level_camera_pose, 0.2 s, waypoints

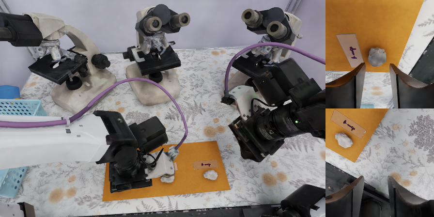R 211 442 213, -23 93 30, 77 -1 63, 39. L -119 538 163, 2 100 -1, 16 -2 -99, 38. Camera 571, -1 79 61, 100 1 0
R553610303477593530577499563039 L470634291502600499516498401038

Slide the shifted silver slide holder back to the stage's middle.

R553610303477593530578499563039 L471626291504600500517499401039
